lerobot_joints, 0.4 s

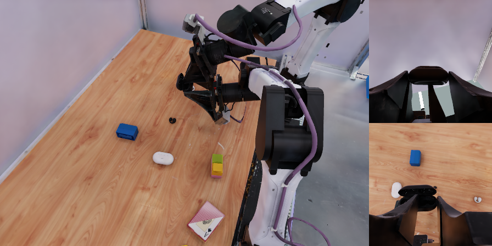R joints 51 81 70 -24 32 23, 315 -51 243, 86 19 -48, 20 -98 -4, 34. L joints -71 118 89 -46 -76 108, 298 -37 212, 94 25 -25, -25 97 4, 68. Camera 128 441 700, 22 -57 -79, -93 -37 0
{"right_j1.pos": 50.8, "right_j2.pos": 81.0, "right_j3.pos": 70.5, "right_j4.pos": -23.9, "right_j5.pos": 32.5, "right_j6.pos": 22.9, "right_grip.pos": 37, "left_j1.pos": -71.5, "left_j2.pos": 117.9, "left_j3.pos": 89.2, "left_j4.pos": -45.9, "left_j5.pos": -75.5, "left_j6.pos": 108.0, "left_grip.pos": 74}

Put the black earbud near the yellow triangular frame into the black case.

{"right_j1.pos": 51.6, "right_j2.pos": 80.0, "right_j3.pos": 75.5, "right_j4.pos": -30.3, "right_j5.pos": 33.2, "right_j6.pos": 23.2, "right_grip.pos": 35, "left_j1.pos": -71.5, "left_j2.pos": 117.9, "left_j3.pos": 89.2, "left_j4.pos": -45.8, "left_j5.pos": -75.5, "left_j6.pos": 108.0, "left_grip.pos": 58}
